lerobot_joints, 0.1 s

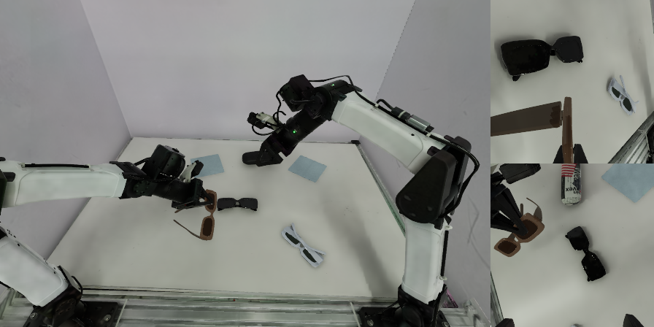R joints 38 113 120 -68 -24 -17, 334 -62 263, 10 59 -80, 88 -43 -20, 76. L joints -39 88 53 -12 20 -39, 278 102 132, 27 -66 -70, -24 -75 62, 4. Camera -178 -8 679, 76 0 -66, 1 -100 1
{"right_j1.pos": 37.7, "right_j2.pos": 113.4, "right_j3.pos": 120.2, "right_j4.pos": -68.4, "right_j5.pos": -23.5, "right_j6.pos": -17.4, "right_grip.pos": 80, "left_j1.pos": -38.8, "left_j2.pos": 88.1, "left_j3.pos": 52.9, "left_j4.pos": -12.4, "left_j5.pos": 20.1, "left_j6.pos": -39.3, "left_grip.pos": 4}

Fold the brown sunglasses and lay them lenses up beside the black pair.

{"right_j1.pos": 37.8, "right_j2.pos": 114.3, "right_j3.pos": 120.3, "right_j4.pos": -68.3, "right_j5.pos": -23.5, "right_j6.pos": -17.7, "right_grip.pos": 80, "left_j1.pos": -41.1, "left_j2.pos": 85.7, "left_j3.pos": 49.3, "left_j4.pos": 4.5, "left_j5.pos": 11.3, "left_j6.pos": -54.8, "left_grip.pos": 0}
